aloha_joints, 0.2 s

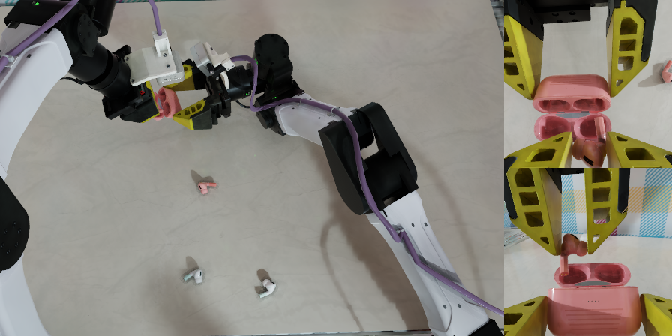R joints 28 161 118 57 -80 16, 442 120 98, -31 95 4, 95 31 -3, 60. L joints -13 117 106 -67 20 60, 418 153 133, 11 -38 -92, -96 -27 0, 21. Camera -10 -6 795, 42 -1 -91, -4 -100 -1
[-0.225, 2.042, 1.858, -1.174, 0.349, 1.047, 0.23, 0.496, 2.811, 2.052, 0.990, -1.398, 0.275, 0.65]

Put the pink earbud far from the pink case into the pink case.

[-0.224, 2.042, 1.864, -1.172, 0.351, 1.055, 0.20, 0.496, 2.811, 2.052, 0.990, -1.398, 0.275, 0.50]
